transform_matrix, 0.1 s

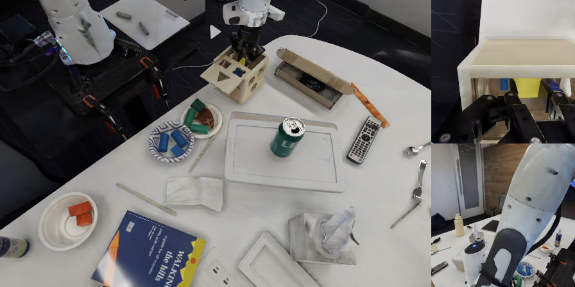R 329 375 102, -3 -2 -100, 100 3 -3, 29. Camera 693 -178 728, -30 34 -89, 74 68 1
matrix: -0.026 0.999 -0.026 0.329 0.999 0.026 -0.021 0.375 -0.020 -0.027 -0.999 0.102; gripper: 0.029

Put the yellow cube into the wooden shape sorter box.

matrix: -0.044 0.999 -0.007 0.337 0.999 0.044 -0.003 0.375 -0.003 -0.007 -1.000 0.097; gripper: 0.044
